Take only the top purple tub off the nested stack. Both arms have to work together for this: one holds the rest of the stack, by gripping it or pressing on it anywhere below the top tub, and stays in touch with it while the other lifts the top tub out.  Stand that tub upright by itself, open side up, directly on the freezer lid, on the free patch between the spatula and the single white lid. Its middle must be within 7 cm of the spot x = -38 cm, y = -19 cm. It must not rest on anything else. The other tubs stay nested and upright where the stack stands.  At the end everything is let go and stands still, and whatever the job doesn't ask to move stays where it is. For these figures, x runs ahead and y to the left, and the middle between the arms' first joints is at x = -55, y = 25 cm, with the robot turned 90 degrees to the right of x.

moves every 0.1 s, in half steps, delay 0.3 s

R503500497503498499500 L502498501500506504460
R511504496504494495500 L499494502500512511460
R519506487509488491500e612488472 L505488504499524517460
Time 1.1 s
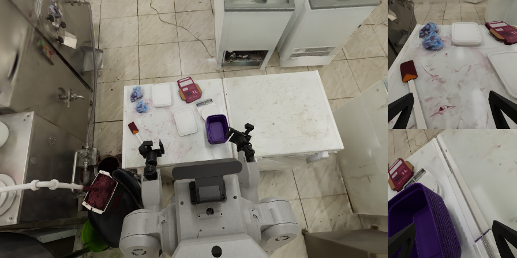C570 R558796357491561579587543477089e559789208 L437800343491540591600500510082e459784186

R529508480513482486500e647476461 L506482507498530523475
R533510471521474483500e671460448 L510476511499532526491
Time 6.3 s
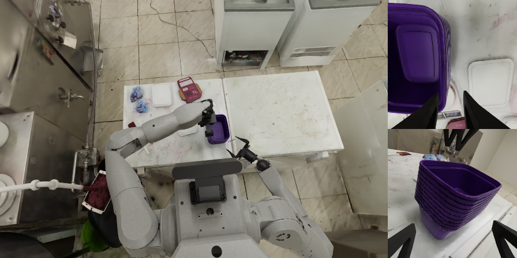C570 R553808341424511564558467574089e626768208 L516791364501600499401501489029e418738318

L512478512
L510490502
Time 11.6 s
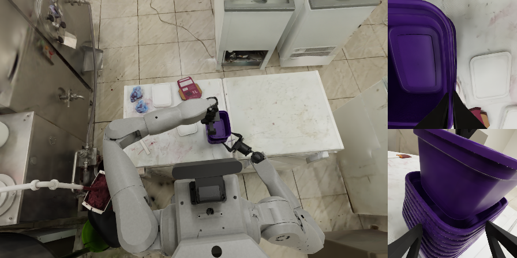C570 R544807350421510561555466577073e622774218 L519784364499600499400499491006e419723325

L497486503e496470509
L495482506
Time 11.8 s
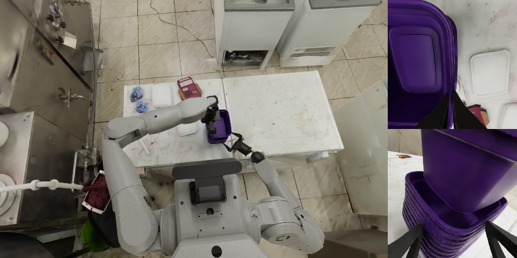C570 R544807350421510561555466577073e622774218 L519782363499600499400499492006e419722325

L497482503
R499502502 L498484499
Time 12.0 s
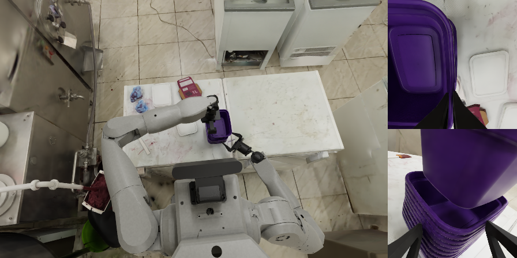C570 R544807350421510561555466577073e622774218 L519781363499600499400499492005e418720326

L498484499
L499488502
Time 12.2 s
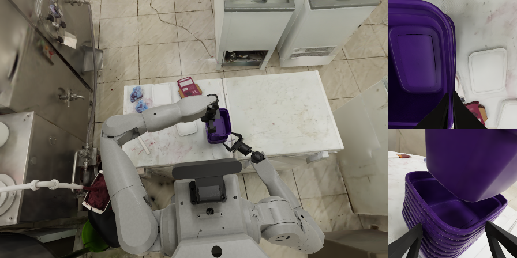C570 R544807350421510561555466577073e622774218 L519779364499600499400499491005e418718327

L499492502e498486504
L497496501e498488504
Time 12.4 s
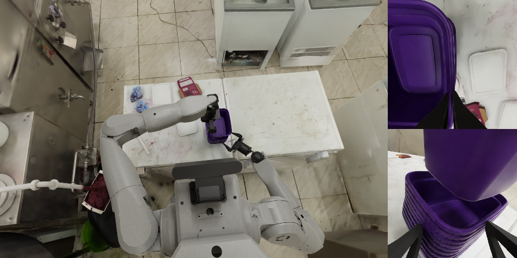C570 R544807351421510561555466577073e622774218 L519778363500600499400499492005e418718327

L497494503
hold
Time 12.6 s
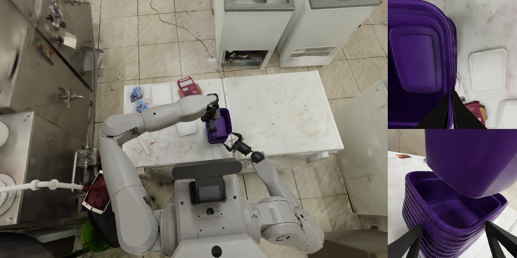C570 R544807351421510561555466577073e622774218 L519778364499600499400499491005e418717327

hold
hold
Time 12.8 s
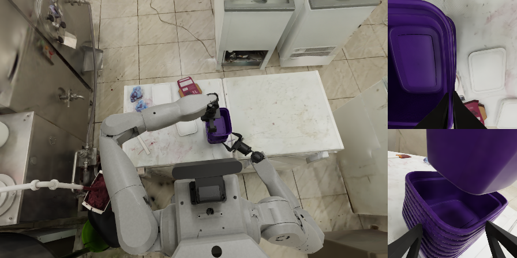C570 R544807351421510561555466577073e622774218 L519777364499600500400499491005e418716327

L485498495
L469498490
L445498486
L430500486
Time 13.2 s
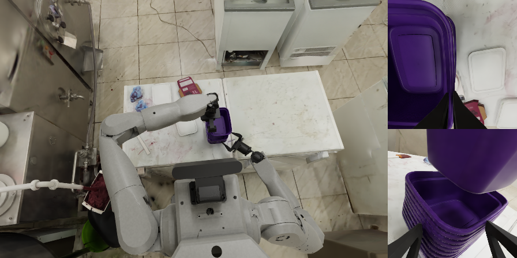C570 R544807351421510561555466577073e622774218 L518777363500600500400500491005e416716326

L419502485
L445502490
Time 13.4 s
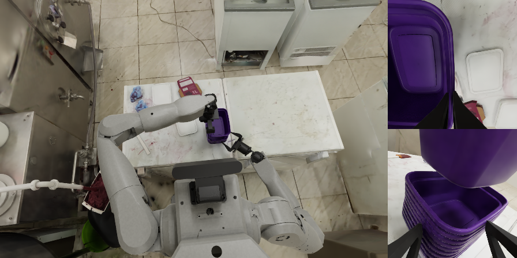C570 R544807351421510561555466577073e622774218 L515777362500600499400500491005e413716325

R503500497500500500516 L448502489
R506500496500500500516 L440502486
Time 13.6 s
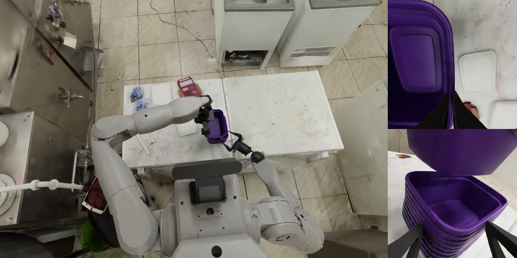C570 R544807351421510561555466577073e622774218 L507777360500600499400500491005e407715322

R506500492500498500510 L430504479
R503500493 L440506492
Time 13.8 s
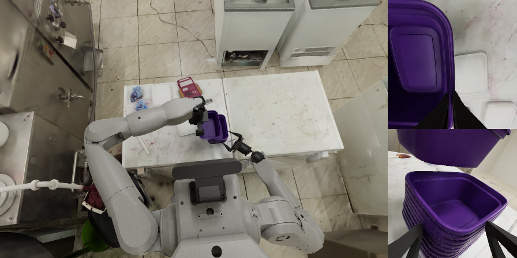C570 R544807351422510561555466576084e622774219 L501777358500600499400500491005e401715319

R509494491 L442508491
R515488487 L439510485
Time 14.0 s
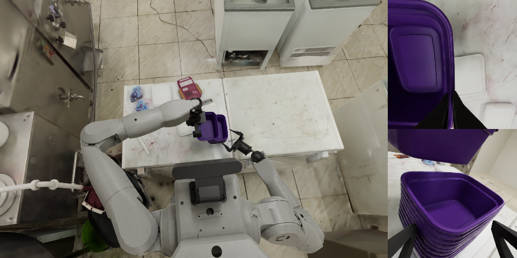C570 R545808351421511561555466577089e622774218 L495777357500600499400500490006e395714315

R519490482 L431512477
R514488489 L443510490e461514460
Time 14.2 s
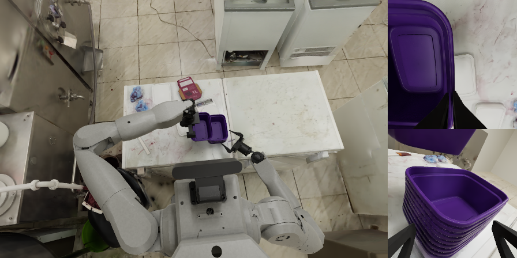C570 R545809350421512561554467577089e623773217 L490778356500600499400500491006e391713312

R515486487 L446514489e464518459
R519484482 L444522479
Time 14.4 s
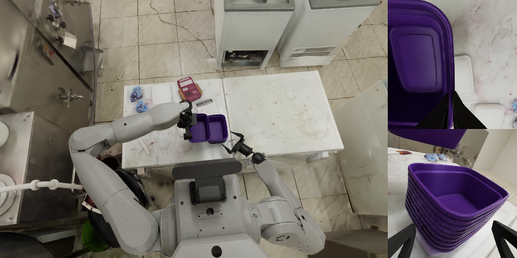C570 R547810348422513561554467577089e624773217 L485778354501600500400501491006e388713309

R527486479 L435522475
R516486483 L443514490
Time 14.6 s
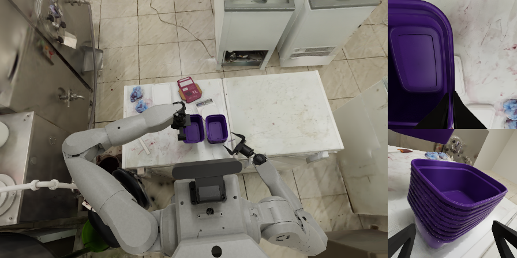C570 R549810347422513561554467577089e625771215 L479779353500600500400500491005e383715304

R511484485 L445520490
R513482486 L444526483e468518450
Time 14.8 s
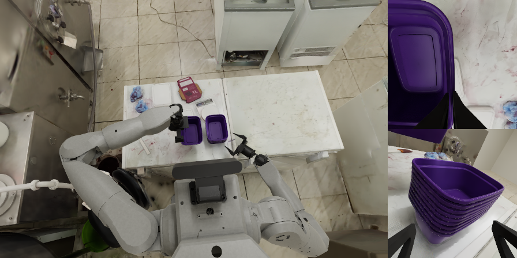C570 R551811346422513561554467577089e626770214 L475781351501600500400501491005e380715301

R517484486 L436532477e461520441
R511486490 L446530480
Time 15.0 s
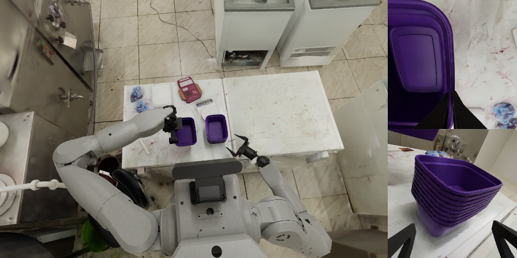C570 R553811344422513561554467577089e627769213 L469782351500600500400500490005e376715296

R505484494 L452532485
R502482495 L453536487
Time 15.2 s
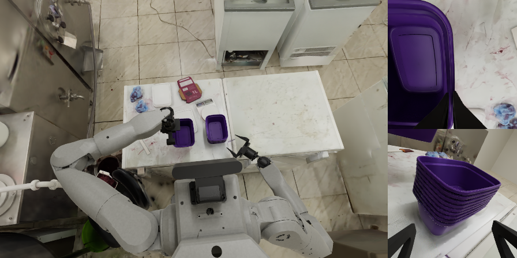C570 R555811343422513561554467577089e628768212 L464785349501600500400501491005e373716292

R504482495 L441544484
R503482497 L449534486e480518458
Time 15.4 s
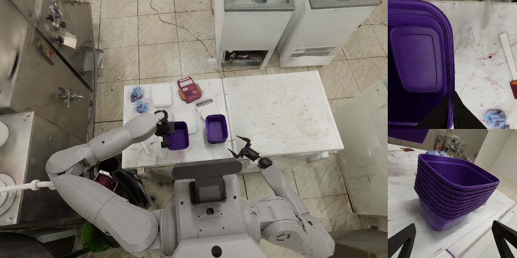C570 R555811342422513561554467577089e628767211 L459788347500600499400499490005e370717287

R501482498 L458542485e487524461
R498482499 L463554485
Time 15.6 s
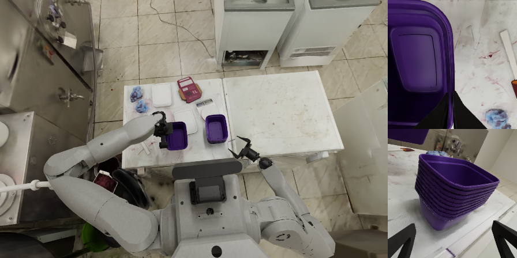C570 R556811342422513561554467577089e628767211 L455791347501600501400501491005e368717284

R497482501 L455566482
R497482501 L462544487
